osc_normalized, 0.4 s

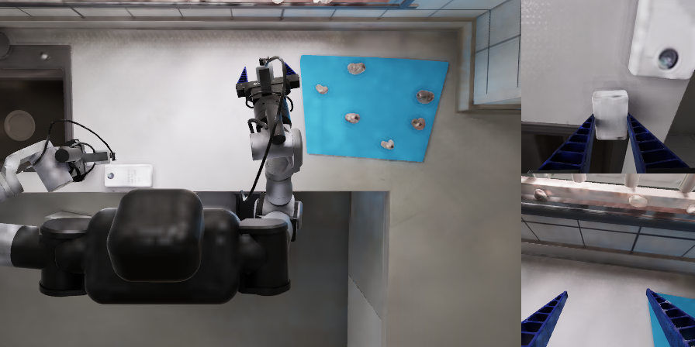R 440 -222 197, 79 11 -60, 16 -99 3, 103. L 178 338 38, 1 0 -100, -99 -11 -1, 41. Camera 234 -191 1417, -7 -2 -100, 0 -100 2

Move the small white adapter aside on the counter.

[0.000, 0.000, 0.000, 0.000, 0.000, 0.000, -1.00, -0.269, -0.002, -0.048, -0.004, 0.002, -0.133, 0.52]
